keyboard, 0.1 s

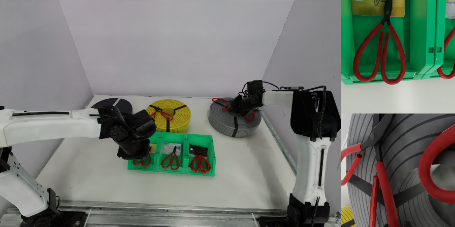R 338 578 716, -38 72 58, 57 67 -47, 8. L -108 531 367, 15 96 25, 99 -13 -11, 17. Camera 662, 1 65 76, 100 -1 0

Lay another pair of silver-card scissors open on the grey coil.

R> d1 x8 L> x1
